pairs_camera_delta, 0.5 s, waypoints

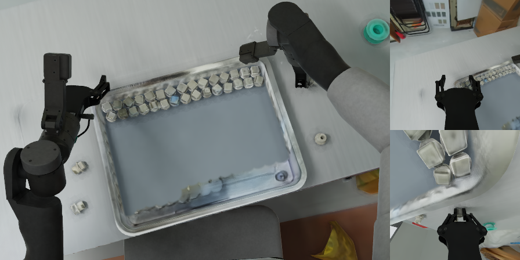R 269 -125 1173, 34 26 90, 15 -96 22, 16. L -225 -104 980, 7 -64 76, 100 9 -1, 72. Camera 1134, 0 -22 -98

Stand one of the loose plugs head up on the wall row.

R: position x=-53 y=-10 z=-76 rotation rx=+2.1 ry=-11.7 rz=+3.1 grip=-16
